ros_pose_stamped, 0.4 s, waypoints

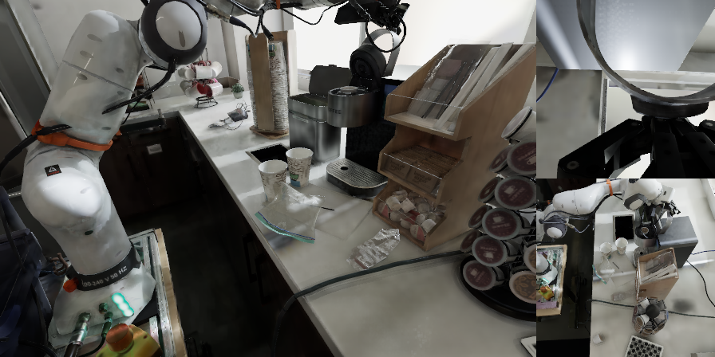R 890 66 433, 73 3 -68, -4 100 0, 0. Camera 169 -551 464, 35 80 -49, 89 -44 -9
pose: {position: {x: 0.8902, y: 0.0658, z: 0.4325}, orientation: {x: -0.019, y: 0.916, z: 0.010, w: 0.399}}
gripper: {position: 0.0000}

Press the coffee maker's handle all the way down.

pose: {position: {x: 0.8893, y: 0.0663, z: 0.4316}, orientation: {x: -0.021, y: 0.917, z: 0.010, w: 0.399}}
